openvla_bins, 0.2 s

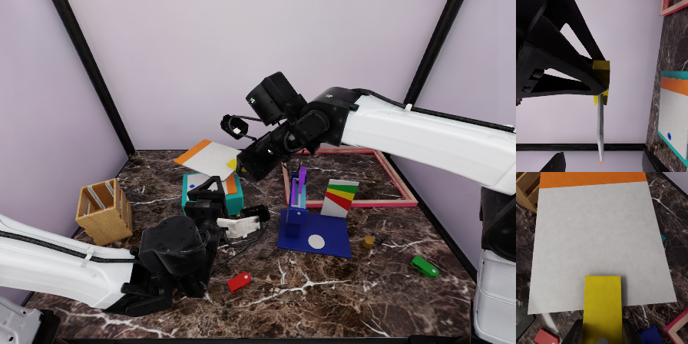R -31 -9 515, -54 32 78, 58 -53 62, 28. L -85 42 472, 8 -65 76, 3 76 65, 59. Camera 581, -1 -76 -65

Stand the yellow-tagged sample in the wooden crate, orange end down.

128 128 128 128 128 128 0 128 128 128 128 128 128 168
